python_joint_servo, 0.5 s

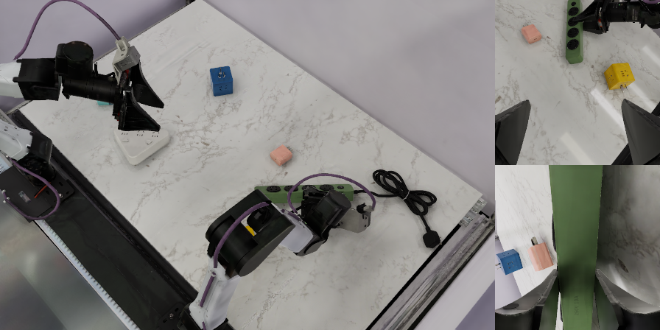R joints -6 110 49 24 -25 59, 447 -241 36, 75 38 -54, -38 -41 -83, 32. L joints -40 52 48 -10 6 -15, 236 68 277, 66 -71 -25, -65 -70 28, 86. Camera -149 -602 1175, 40 40 -83, 71 -70 0
right.servo_j([-0.100, 1.923, 0.849, 0.417, -0.443, 1.035])
right.gripper.move(0.032)
left.servo_j([-0.706, 0.915, 0.843, -0.174, 0.111, -0.259])
left.gripper.move(0.086)

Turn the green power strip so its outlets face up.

right.servo_j([-0.093, 1.926, 0.844, 0.421, -0.446, 1.030])
right.gripper.move(0.000)
